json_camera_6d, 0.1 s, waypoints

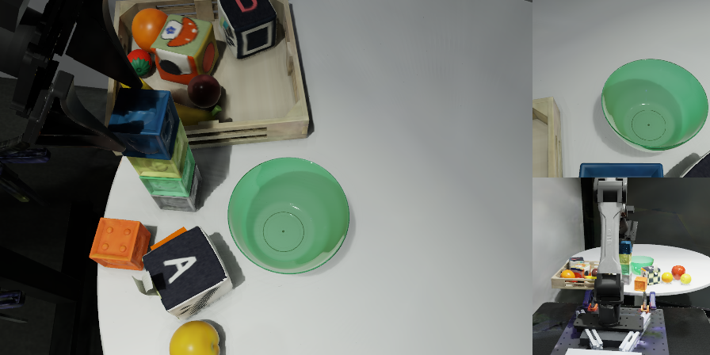R -148 -67 406, 80 31 51, -8 90 -43, 74. Camera 543, -1 -43 -90
{"arm": {"position": [-0.148, -0.067, 0.406], "rotation": [0.592, -0.304, -0.746, -0.080, 0.900, -0.429], "gripper": 0.074}}

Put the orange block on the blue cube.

{"arm": {"position": [-0.176, -0.080, 0.377], "rotation": [0.600, -0.302, -0.741, -0.079, 0.899, -0.430], "gripper": 0.074}}
